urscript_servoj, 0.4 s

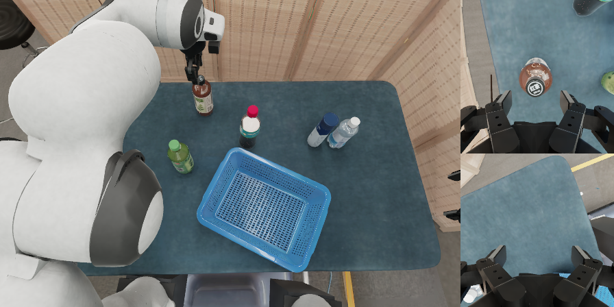R joints -25 -26 -8 -143 -4 118 32, 336 -477 298, 0 0 -100, -95 30 0, 85. L joints -20 27 14 -92 -7 117 42, 673 160 228, 0 -1 -100, -100 0 0, 62. Camera 178 14 850, 36 3 -93, 10 -100 1
servoj([-0.4440, -0.4476, -0.1406, -2.5022, -0.0741, 2.0578, 0.5620]) # right
rq_move(0) # right
servoj([-0.3450, 0.4665, 0.2488, -1.6001, -0.1288, 2.0499, 0.7292]) # left
rq_move(69) # left

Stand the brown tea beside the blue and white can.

servoj([-0.3482, 0.4859, 0.2416, -1.6106, -0.1256, 2.0792, 0.7183]) # left
